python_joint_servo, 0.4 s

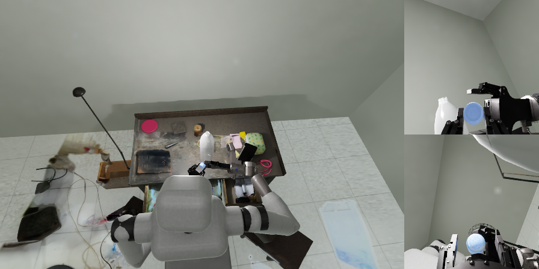R joints -3 46 -18 -100 98 54 47, 319 -81 274, 10 96 26, 20 24 -95, 59. L joints 16 7 32 -92 22 -56 1, 306 -62 270, 47 -64 61, -60 -74 -31, 30. Camera -112 -44 1270, 53 -3 -85, -7 -100 -1
right.servo_j([-0.056, 0.810, -0.306, -1.743, 1.718, 0.936, 0.822])
right.gripper.move(0.059)
left.servo_j([0.283, 0.124, 0.557, -1.602, 0.389, -0.980, 0.009])
left.gripper.move(0.030)

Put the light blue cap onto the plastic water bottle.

right.servo_j([-0.043, 0.856, -0.368, -1.772, 1.771, 0.874, 0.805])
right.gripper.move(0.057)
left.gripper.move(0.014)
